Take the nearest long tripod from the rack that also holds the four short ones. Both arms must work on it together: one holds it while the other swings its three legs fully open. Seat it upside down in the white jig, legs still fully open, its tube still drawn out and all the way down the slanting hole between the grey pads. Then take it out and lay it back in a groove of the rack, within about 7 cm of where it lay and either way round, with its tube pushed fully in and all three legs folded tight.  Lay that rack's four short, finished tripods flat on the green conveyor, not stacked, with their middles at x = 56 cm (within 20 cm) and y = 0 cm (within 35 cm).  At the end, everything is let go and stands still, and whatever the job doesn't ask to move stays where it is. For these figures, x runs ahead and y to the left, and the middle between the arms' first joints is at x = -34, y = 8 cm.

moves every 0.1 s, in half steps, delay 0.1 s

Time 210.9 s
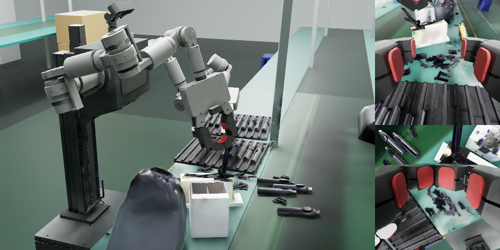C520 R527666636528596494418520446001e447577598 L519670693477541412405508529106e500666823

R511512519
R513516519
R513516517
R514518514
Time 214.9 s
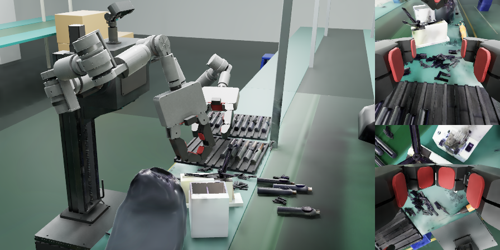C520 R504671620528596494418520446001e430577575 L519670693477541412405508529106e500666823

R488510492
R493514494
R494522496
R493528494e492498495
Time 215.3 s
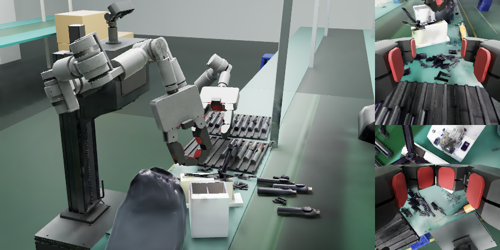C520 R501675618528596494418520446001e427578573 L519670693477541412405508529106e500666823

R493528494e492498495
R497514497
R500514500
R500522500
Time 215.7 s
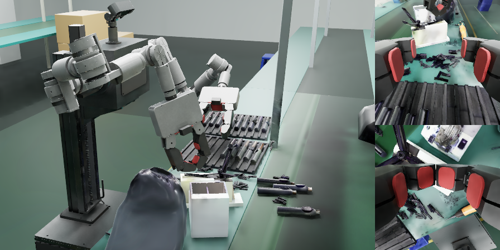C520 R500679617528596494418520446001e426578572 L519670693477541412405508529106e500666823

R500524500
R500520500
R500512500
R500510500e500490504
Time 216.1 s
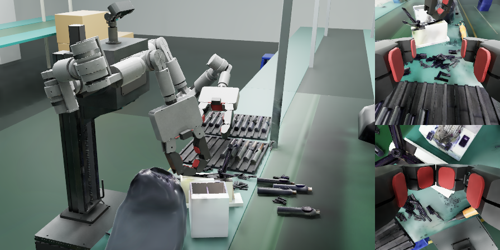C520 R500683617528596494418520446001e426580571 L519670693477541412405508529106e500666823

R503506501e500488504
R503504501
R504490499
R506476498
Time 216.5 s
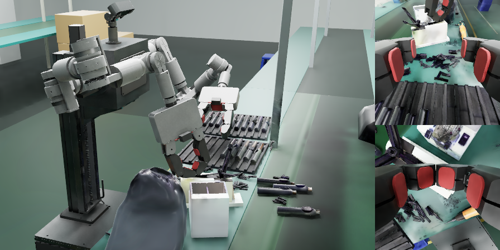C520 R500685617527596494418520446001e426579571 L519670693477541412405508529106e500666823

R506470500
R506472500
R504476499
R509478497502498499499e493482505
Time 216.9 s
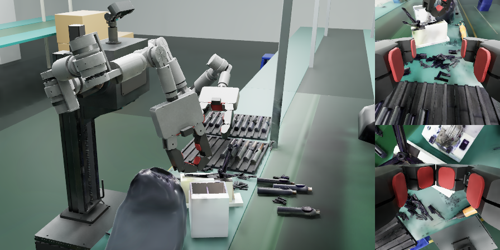C520 R501679617527596494418520447001e426577572 L519670693477541412405508529106e500666823

R516478496e495482504
R518476496
R518478496
R512486498
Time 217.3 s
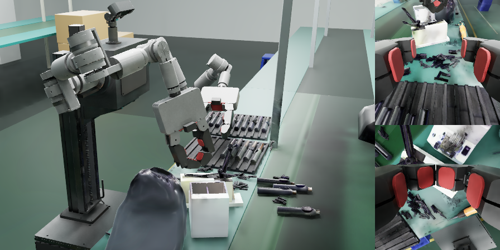C520 R504675616528596495418521446001e425574573 L519670693477541412405508529106e500666823

R514490497500498500540
R519488495502498499540
R523486494502500499540
R525486493499500498540
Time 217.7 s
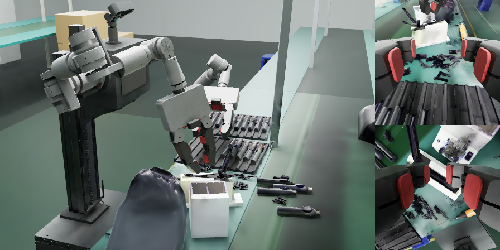C520 R507672615528596495419521446048e426574574 L519670693477541412405508529106e500666823

R516492496499498498540
R516496496500498500533
R523496494500500500536
R527496492500500500512
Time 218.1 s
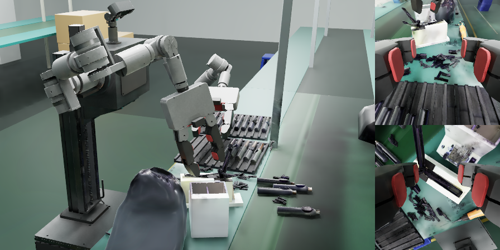C520 R512670614529596495419522445101e428574575 L519670693477541412405508529106e500666823

R527494492
R516496496
R516500496502498499500
R521502494
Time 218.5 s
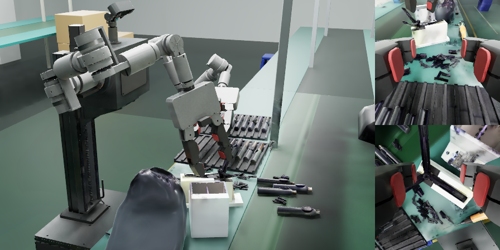C520 R517669612529596495419522445106e430574577 L519670693477541412405508529106e500666823

R524502495
R520502497
R519500495
R511500496
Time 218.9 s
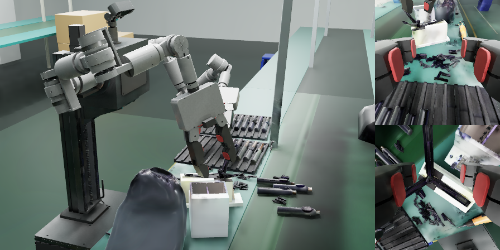C520 R521669611529596496420522445106e432575578 L519670693477541412405508529106e500666823

R510502498499500498500
R512504498
R514504497
R512504498
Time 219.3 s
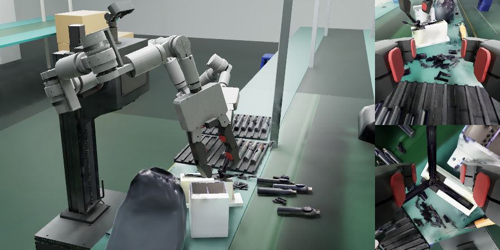C520 R523670611530595496420523445106e433576579 L519670693477541412405508529106e500666823

R510504498502498499500
R510504498
R508504499
R508502497
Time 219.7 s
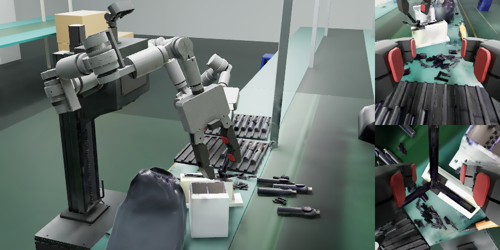C520 R525671610530595497420523444106e434577579 L519670693477541412405508529106e500666823

R506502498
R504502499
R504504500
R504504500
